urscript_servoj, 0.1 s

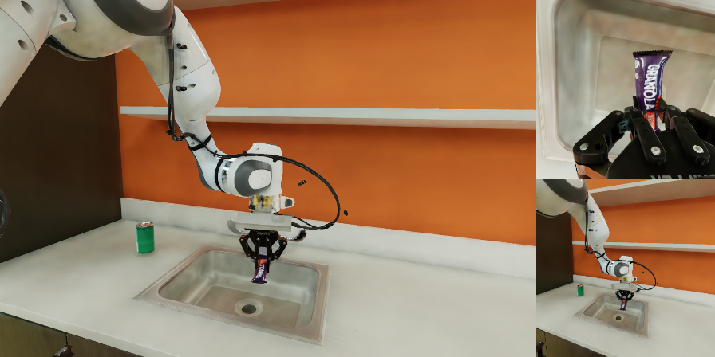R joints -3 31 -15 -115 14 145 -39, 574 -184 169, 0 1 -100, -17 99 1, 29. Camera -90 -372 538, 95 26 -16, 27 -96 3
servoj([-0.0453, 0.5483, -0.2680, -2.0085, 0.2448, 2.5375, -0.6865])
rq_move(171)

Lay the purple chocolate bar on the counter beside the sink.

servoj([-0.0304, 0.5314, -0.2816, -2.0235, 0.2363, 2.5345, -0.6710])
rq_move(254)
